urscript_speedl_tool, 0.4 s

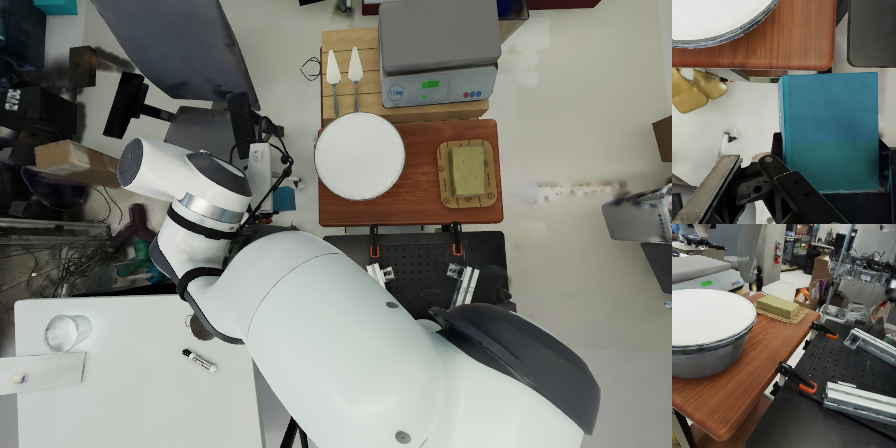R -216 639 114, 27 96 0, 8 -2 -100, 61. Camera 844, -8 99 8, 100 8 0

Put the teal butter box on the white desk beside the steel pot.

speedl(in_tool([-0.128, 0.058, -0.031, 0.10, 0.01, -0.32]), a=5)
rq_move(191)
